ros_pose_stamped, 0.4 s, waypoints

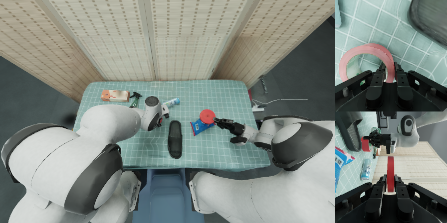R 374 -314 195, 43 90 0, 0 0 100, 15. L 410 62 36, -3 0 -100, -93 -38 2, 16. Camera 150 -21 876, 38 1 -92, 1 -100 -1
right_pose: {position: {x: 0.3736, y: -0.3145, z: 0.1951}, orientation: {x: 0.155, y: 0.690, z: 0.690, w: 0.155}}
right_gripper: {position: 0.0147}
left_pose: {position: {x: 0.4104, y: 0.0624, z: 0.0362}, orientation: {x: 0.829, y: -0.559, z: -0.010, w: 0.008}}
left_gripper: {position: 0.0159}

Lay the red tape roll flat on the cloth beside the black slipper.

right_pose: {position: {x: 0.3734, y: -0.3143, z: 0.1952}, orientation: {x: 0.154, y: 0.689, z: 0.691, w: 0.154}}
right_gripper: {position: 0.0002}
left_pose: {position: {x: 0.4184, y: 0.0542, z: 0.0333}, orientation: {x: 0.832, y: -0.555, z: 0.001, w: 0.000}}
left_gripper: {position: 0.0003}
